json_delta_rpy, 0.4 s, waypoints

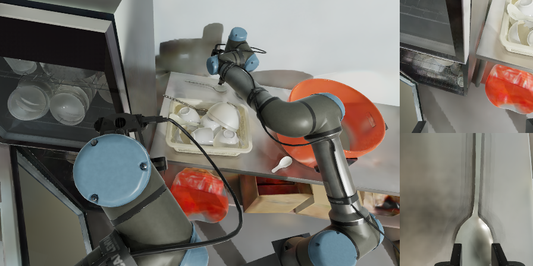R 894 -226 76, 15 4 -99, 91 -41 12, 30. L 262 232 430, 46 1 -89, 0 -100 -1, 88. Camera 5 184 932, 54 -21 -82, -21 -97 11

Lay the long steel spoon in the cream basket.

{"right": {"position": {"x": 28.2, "y": 41.4, "z": -36.1}, "rotation": {"roll": 2.2, "pitch": 0.2, "yaw": -3.2}, "grip": 0.28}}
